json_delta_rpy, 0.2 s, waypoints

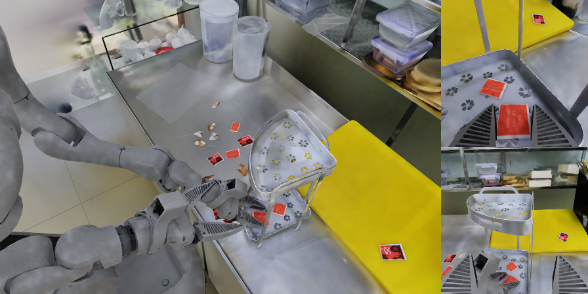R 330 -258 318, 92 0 -38, -2 -100 -3, 119. L 486 -239 59, 62 -45 -64, -59 -81 0, 55. Camera 126 -553 983, 34 53 -78, 84 -54 0

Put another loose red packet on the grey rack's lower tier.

{"left": {"position": {"x": 0.9, "y": 0.5, "z": 1.3}, "rotation": {"roll": -0.2, "pitch": 0.1, "yaw": 0.1}, "grip": 0.47}}
